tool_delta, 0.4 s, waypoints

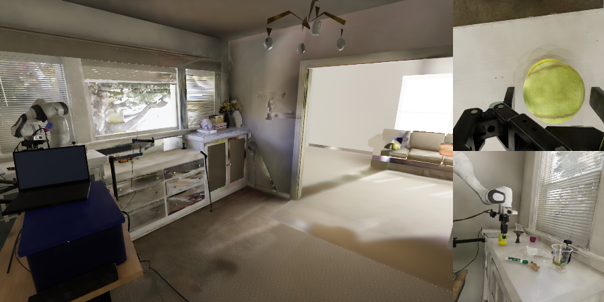R -1627 544 1814, 0 100 0, -76 0 -65, 82. Camera 601, 0 25 97, 100 0 0

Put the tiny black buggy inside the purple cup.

R492494445501498507473
